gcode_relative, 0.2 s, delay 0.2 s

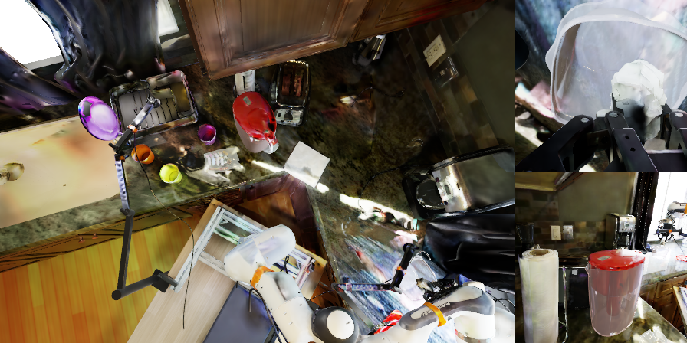R 199 -599 135, 8 34 -94, -95 32 4, 29. Camera 37 39 1354, 18 10 -98, 50 -86 1

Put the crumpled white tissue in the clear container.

G91 G1 X-0.7 Y0.0 Z-24.1 A0.1 B0.1 C0.0 S0.1
